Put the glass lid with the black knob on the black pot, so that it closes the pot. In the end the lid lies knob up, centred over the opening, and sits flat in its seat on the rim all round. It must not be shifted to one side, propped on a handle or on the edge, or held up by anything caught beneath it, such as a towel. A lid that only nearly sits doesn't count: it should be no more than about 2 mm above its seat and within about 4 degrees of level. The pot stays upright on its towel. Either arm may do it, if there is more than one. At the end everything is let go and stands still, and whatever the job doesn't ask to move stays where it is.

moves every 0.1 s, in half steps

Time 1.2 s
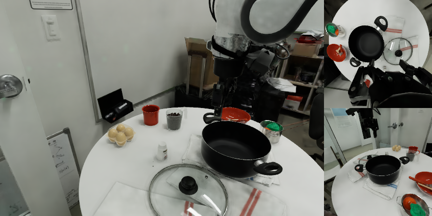C527 R545573373506600502443505418084e624446313

R355694402498508512500e375616518
R371692393498508510500e383618507
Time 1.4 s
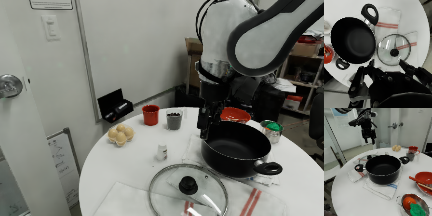C527 R535588364503600501442503418084e615453314

R397664406497508508500e402608501
R428612440497508506500e433580500
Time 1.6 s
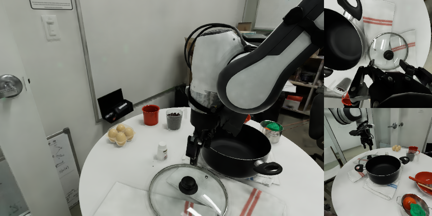C527 R529601355502600500442502419084e608461314

R453556477499506506500e463548501
R469516502501506506500
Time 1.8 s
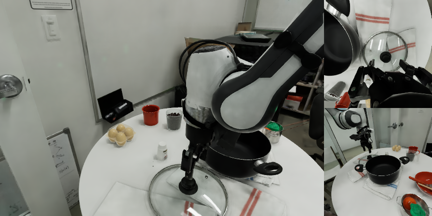C527 R527606353502600500442501419084e605465313

R479494513501506504500
R484490509499506504500
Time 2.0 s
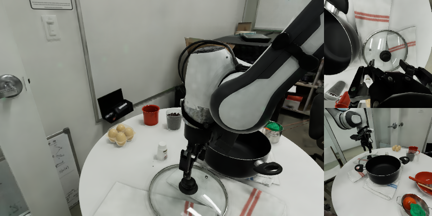C527 R525606353501600500441501419084e605465313

R488492508
R493494507
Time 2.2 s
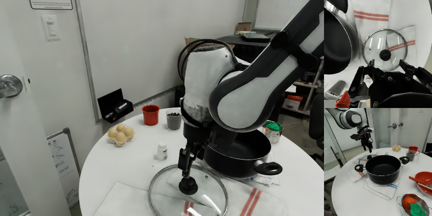C527 R525606354501600500441500420084e605465314

R495496505
R497498504
